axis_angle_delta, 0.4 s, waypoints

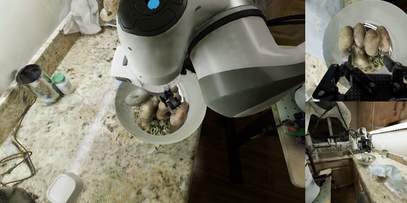R 613 109 153, -4 -27 -96, -61 77 -19, 76. Camera 615 361 585, 4 -46 -89, -100 -7 -1

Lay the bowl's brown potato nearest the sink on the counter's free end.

position: -1.1 0.3 0.5; rotation: -1.00 -0.01 0.00 1.1; gripper: 7.6
